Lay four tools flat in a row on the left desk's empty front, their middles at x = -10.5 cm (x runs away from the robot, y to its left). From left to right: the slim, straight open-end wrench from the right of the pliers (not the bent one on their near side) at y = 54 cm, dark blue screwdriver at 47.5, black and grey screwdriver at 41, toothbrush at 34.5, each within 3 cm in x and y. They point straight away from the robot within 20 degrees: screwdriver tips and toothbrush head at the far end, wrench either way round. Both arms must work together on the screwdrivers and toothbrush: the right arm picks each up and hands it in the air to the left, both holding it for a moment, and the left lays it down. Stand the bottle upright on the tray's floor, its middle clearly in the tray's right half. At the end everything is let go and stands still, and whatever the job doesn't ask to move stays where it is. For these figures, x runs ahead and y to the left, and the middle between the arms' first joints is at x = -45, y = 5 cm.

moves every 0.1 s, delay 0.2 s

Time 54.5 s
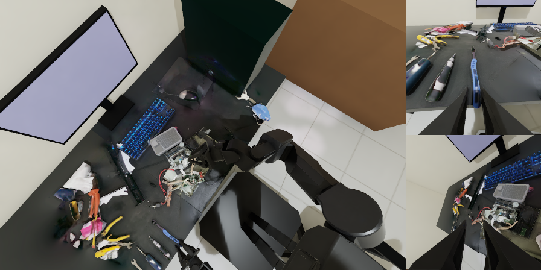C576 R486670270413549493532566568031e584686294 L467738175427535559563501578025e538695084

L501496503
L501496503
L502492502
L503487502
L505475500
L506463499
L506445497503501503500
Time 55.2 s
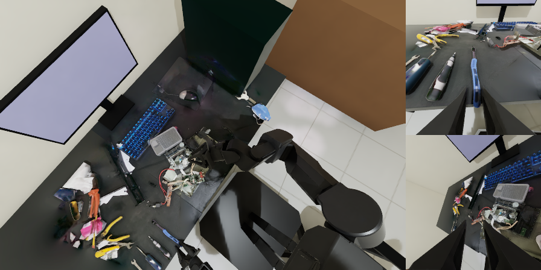C576 R486670270413549493532566568031e584686294 L468738174428537558563500578026e539694083

L504430498504502505500
L504428499504502506500
L505434500504502505500
L504447502504502505500
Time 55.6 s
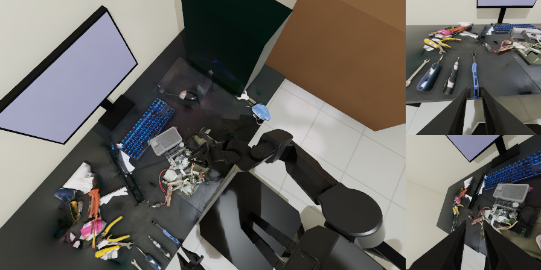C576 R486670270413549493532566568031e584686294 L472725171428540557562500578027e542689078

L502457502504502505500
L501472503503501504500
L499479503503501503500
L499484504503501503500
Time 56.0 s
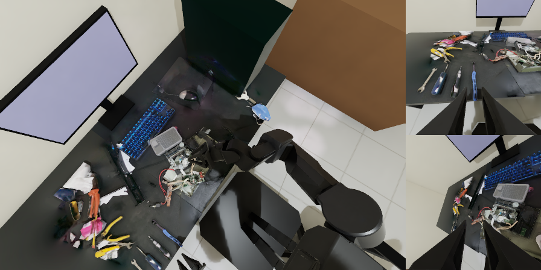C576 R486670270413549493532566568031e584686294 L473713170428538558563500578027e543684074

L499484504503501503500
L499485504502501503500
L499484504502501503500
L499488503502501503500
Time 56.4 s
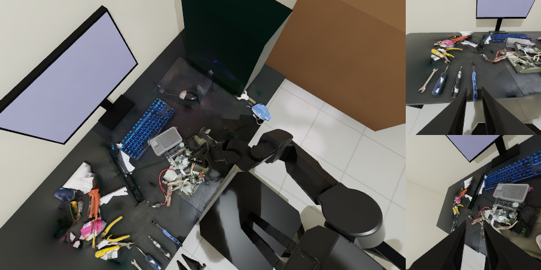C576 R486670270413549493532566568031e584686294 L473712170428537558563500578027e543684074

L499493501
L499497500
hold
hold
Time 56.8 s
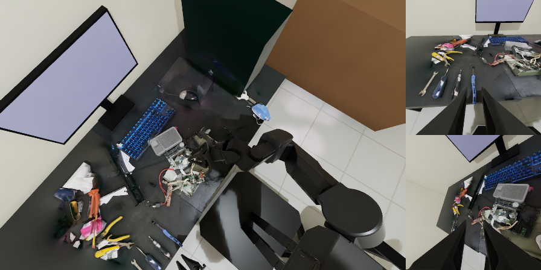C576 R486670270413549493532566568031e584686294 L473709170427535559563500578027e542683074

hold
hold
hold
hold
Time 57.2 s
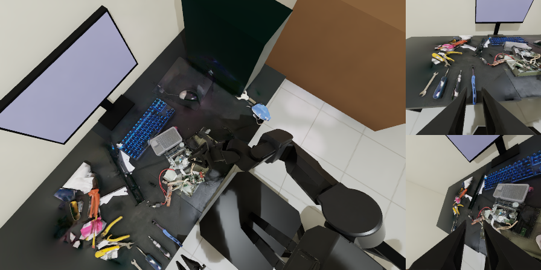C576 R486670270413549493532566568031e584686294 L473708170427535559563500577027e542683074

hold
hold
hold
hold
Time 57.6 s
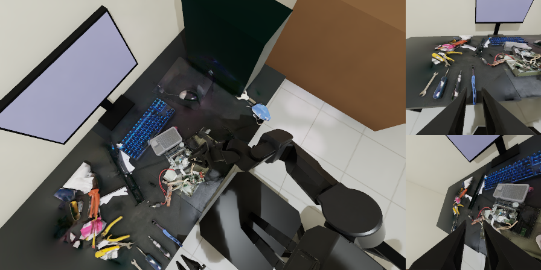C576 R486670270413549493532566568031e584686294 L473708170427535559563500577027e542683074

hold
hold
hold
hold
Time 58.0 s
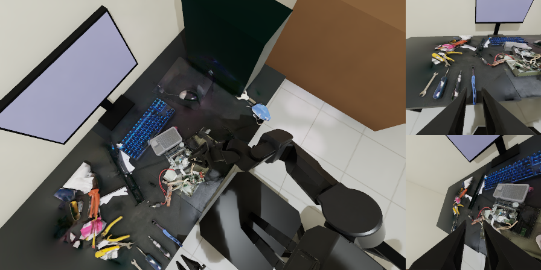C576 R486670270413549493532566568031e584686294 L473708170427535559563500577027e542683074

done
